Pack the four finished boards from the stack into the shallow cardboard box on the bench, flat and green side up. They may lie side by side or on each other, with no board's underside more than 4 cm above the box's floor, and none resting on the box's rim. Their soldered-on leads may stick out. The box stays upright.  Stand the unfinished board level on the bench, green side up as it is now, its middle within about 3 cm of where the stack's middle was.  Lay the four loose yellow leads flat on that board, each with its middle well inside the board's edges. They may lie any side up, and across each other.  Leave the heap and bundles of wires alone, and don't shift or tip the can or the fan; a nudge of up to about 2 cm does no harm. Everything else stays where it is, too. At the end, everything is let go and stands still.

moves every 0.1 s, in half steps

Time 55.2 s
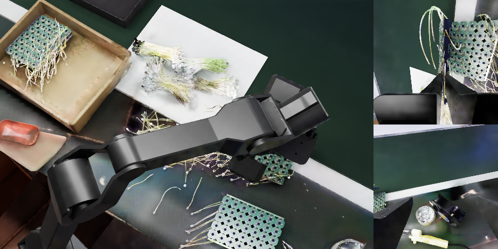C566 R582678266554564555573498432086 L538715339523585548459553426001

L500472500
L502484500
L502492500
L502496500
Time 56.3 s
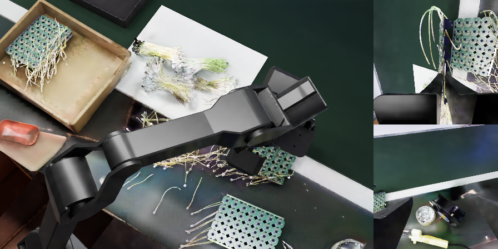C566 R582678266554564555573498432086 L536713343522585548458552426001

L440496576495502510499
L420492590493502511499
L399492602491502511499
L380490606491504509499
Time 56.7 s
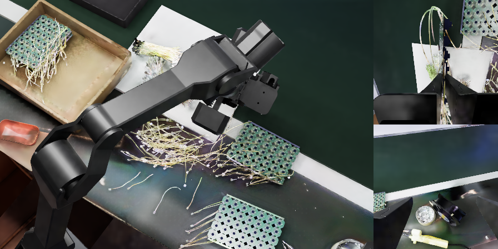C566 R582678266554564555573498432086 L519711361517589542454545423001

L362486604489504507499
L349484594489504505499
L338482583492504503499
L334478571494506499499
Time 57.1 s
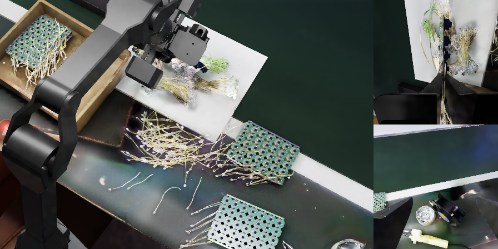C566 R582678266554564555573498432086 L488708380516592535451539422001

L335476555496506498499
L339476541498504496499
L348476526500504496499
L364476514502504496499
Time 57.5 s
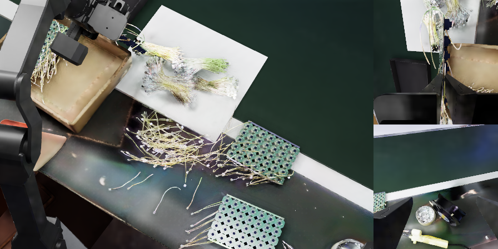C566 R582678266554564555573498432086 L456703388520592534451539422001

L383478504504504496499
L406482498504502496499
L430486497504502496499
L460490496
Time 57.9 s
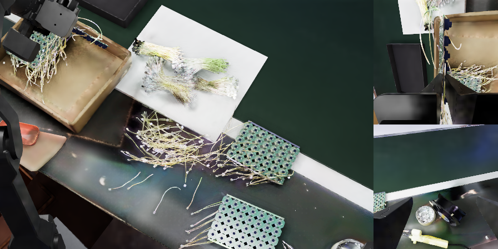C566 R582678266554564555573498432086 L439700388523590536451543424001

L486496499
L498498500
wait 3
L502512502
L503524506
